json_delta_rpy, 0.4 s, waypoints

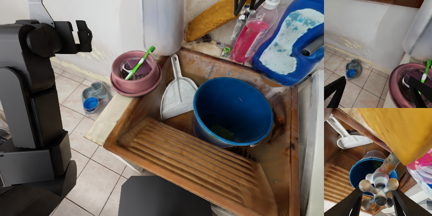R 692 -227 507, -7 -2 -100, 17 -98 1, 45. L 583 272 500, 88 0 -48, 0 -100 -1, 99. Base. Camera 216 24 742, 49 0 -87, 0 -100 0

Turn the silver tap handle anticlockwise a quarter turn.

{"right": {"position": {"x": 0.6, "y": -2.5, "z": 4.4}, "rotation": {"roll": 1.1, "pitch": -0.3, "yaw": 24.5}, "grip": 0.44}, "left": {"position": {"x": 0.0, "y": 0.1, "z": 0.0}}}
